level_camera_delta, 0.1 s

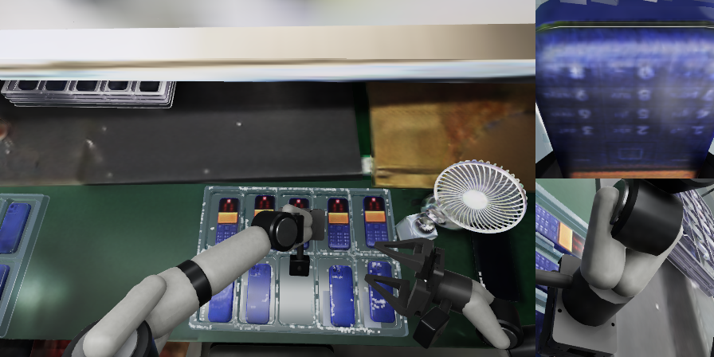R 167 557 80, -89 21 39, 8 -79 61, 72. L 52 751 208, 2 94 34, -100 0 6, 51. Camera 772, -3 92 39, 100 3 0

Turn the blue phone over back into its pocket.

R500500500500500500501 L500488498500500500491
